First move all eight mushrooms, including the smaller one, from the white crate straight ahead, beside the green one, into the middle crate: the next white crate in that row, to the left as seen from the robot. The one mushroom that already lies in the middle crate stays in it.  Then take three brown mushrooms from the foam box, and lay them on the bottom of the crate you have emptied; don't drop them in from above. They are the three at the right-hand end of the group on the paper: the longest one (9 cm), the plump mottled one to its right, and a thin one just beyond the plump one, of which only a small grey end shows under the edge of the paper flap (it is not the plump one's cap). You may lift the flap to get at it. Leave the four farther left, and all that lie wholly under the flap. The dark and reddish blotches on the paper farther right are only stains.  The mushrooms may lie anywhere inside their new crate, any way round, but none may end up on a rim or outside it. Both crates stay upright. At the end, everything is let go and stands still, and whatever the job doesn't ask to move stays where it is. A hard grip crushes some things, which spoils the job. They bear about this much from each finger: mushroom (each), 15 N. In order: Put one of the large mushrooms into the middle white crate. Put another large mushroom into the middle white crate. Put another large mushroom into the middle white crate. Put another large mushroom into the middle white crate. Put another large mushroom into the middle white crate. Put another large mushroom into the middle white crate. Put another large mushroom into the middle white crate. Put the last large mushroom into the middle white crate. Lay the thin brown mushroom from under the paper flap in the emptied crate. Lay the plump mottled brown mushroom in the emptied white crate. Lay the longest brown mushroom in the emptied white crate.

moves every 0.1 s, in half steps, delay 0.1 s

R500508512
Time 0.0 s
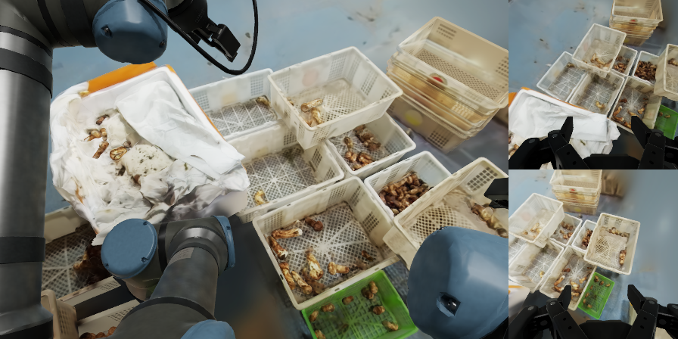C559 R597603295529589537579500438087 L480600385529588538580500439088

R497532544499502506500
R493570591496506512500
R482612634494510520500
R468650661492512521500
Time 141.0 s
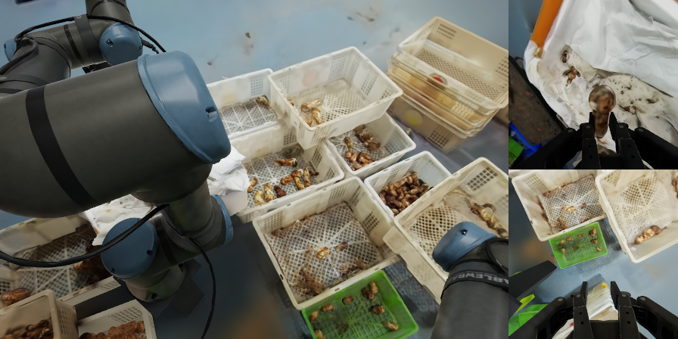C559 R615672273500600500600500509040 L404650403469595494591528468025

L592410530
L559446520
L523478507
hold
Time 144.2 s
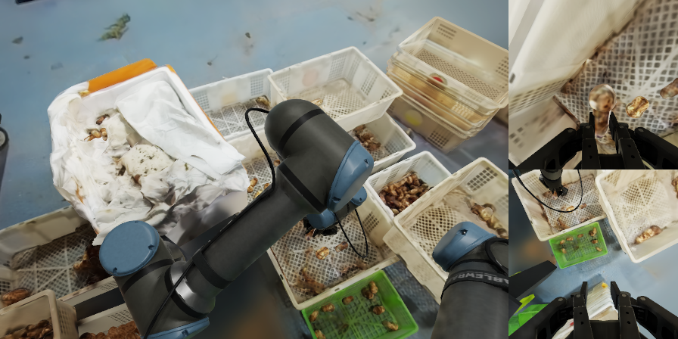C559 R615672273500600500600500509040 L553788344472596495591525468025

L487594374
L487558423499500503500
L493524466
L497506492
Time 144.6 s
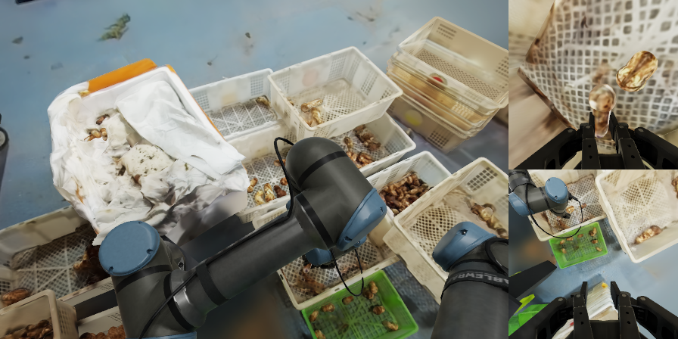C559 R615672273500600500600500509040 L551801327469595495590527467025

hold
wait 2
L496512498
L493524497
L492532498
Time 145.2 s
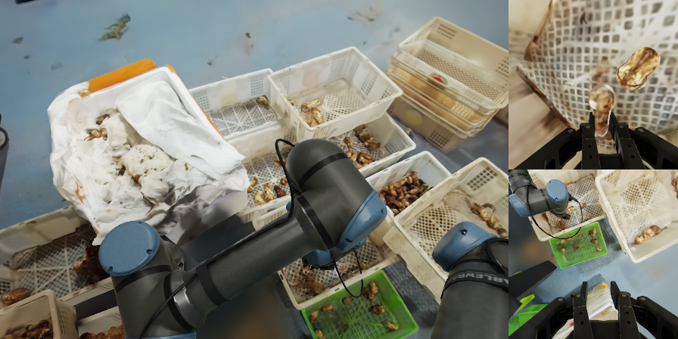C559 R615672273500600500600500509040 L551803327469595495590528467025

L493524500
L496512500
L498504501502498499500
L500502500502498499511
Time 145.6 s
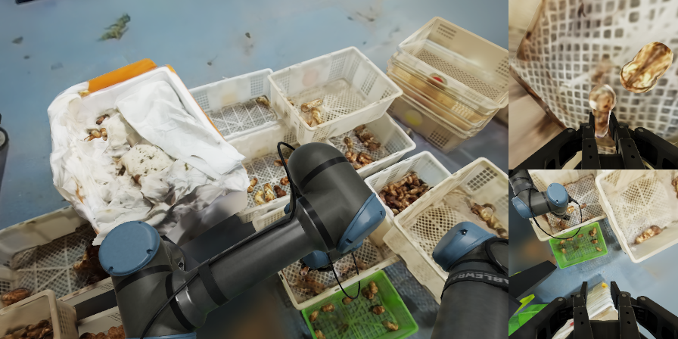C559 R615672273500600500600500509040 L550806326469595495590528468025

L500502500500500500511
L499500498500500500510
hold
L511458503
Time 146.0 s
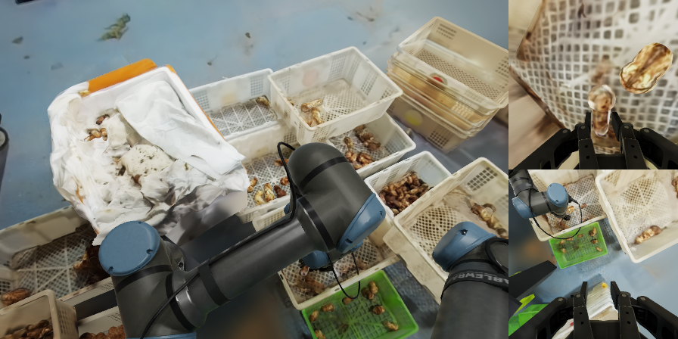C559 R615672273500600500600500509040 L550806326469595495591528468035

L525414506
L531380509501500494500
L529380508502500492500
L524380511501500490500
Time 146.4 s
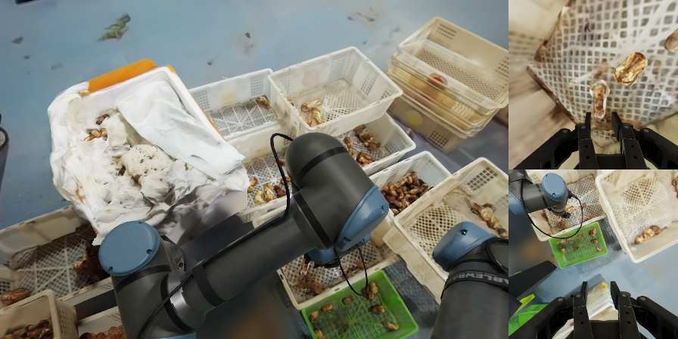C559 R615672273500600500600500509040 L554788327472596496591526468035

L522380512501500490500
L517380516502500487500
L516380514502500485500
L512378516503500482500
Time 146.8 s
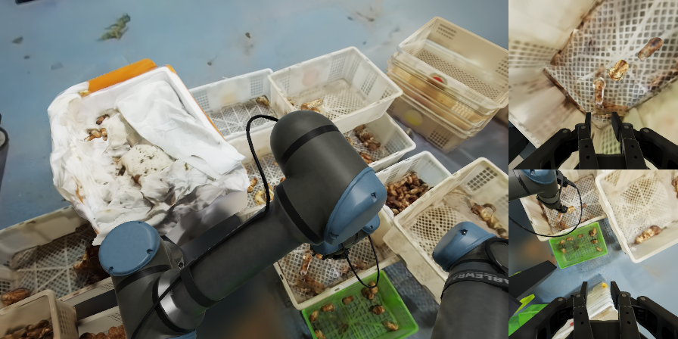C559 R615672273500600500600500509040 L557767330479598496593519469035

L511378514503500482500
L508378516504500481500
L506380517504500481500
L504378518503500479500
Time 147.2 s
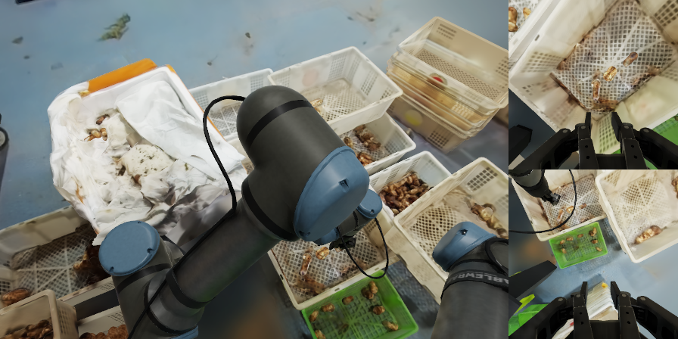C559 R615672273500600500600500509040 L558745332490600499595509469035

L503378517503500479500
L502422511500500486500
L500468504501500494500
hold
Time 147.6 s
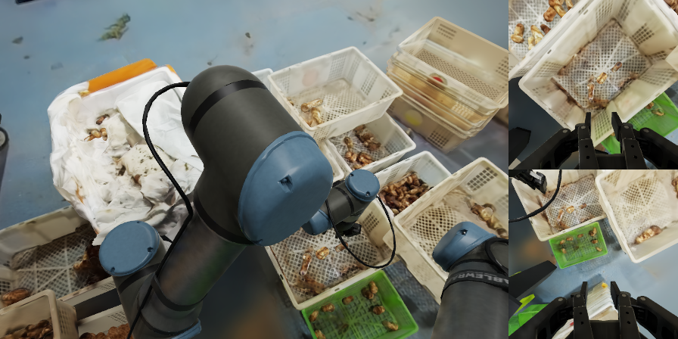C559 R615672273500600500600500509040 L559729335500600500595500469035

hold
hold
hold
hold
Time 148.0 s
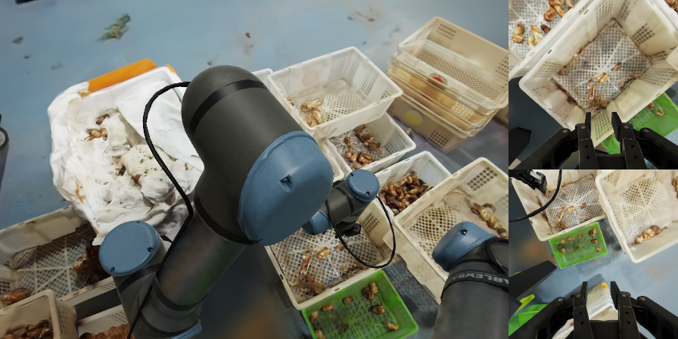C559 R615672273500600500600500509040 L559730335500600500595500469035

hold
hold
hold
hold
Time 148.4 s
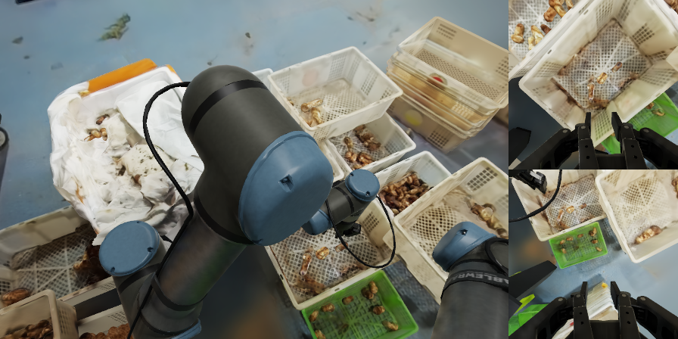C559 R615672273500600500600500509040 L559730335500600500595500469035

hold
hold
hold
hold
